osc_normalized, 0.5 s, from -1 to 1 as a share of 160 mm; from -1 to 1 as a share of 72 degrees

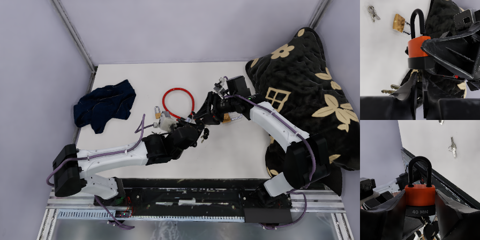R 272 -35 219, 14 83 -54, -5 -54 -84, 42. L 227 -37 229, 82 -33 -46, 33 -37 87, 7. Camera -163 2 965, 50 5 -87, 2 -100 -4

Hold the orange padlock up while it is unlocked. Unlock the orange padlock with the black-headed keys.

[0.187, -0.749, -0.192, -0.241, 0.094, -0.447, 1.00, -0.099, 0.132, -0.731, 0.547, 0.384, 0.024, 1.00]
